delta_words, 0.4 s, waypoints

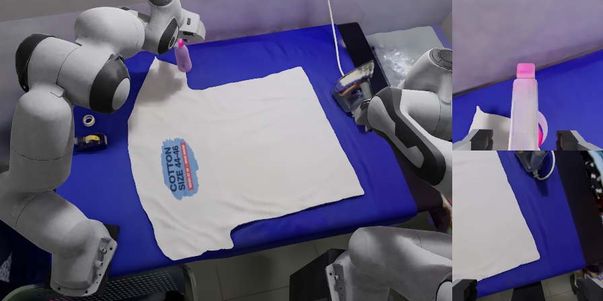R 442 842 464, 0 100 -1, 100 0 -9, 78. L -148 986 897, 5 94 34, 99 0 -15, 51. Camera 1154, 2 90 43, 100 -2 0

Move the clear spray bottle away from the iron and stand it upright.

L right 1 down 5 away 3 tipaway 0 close 43
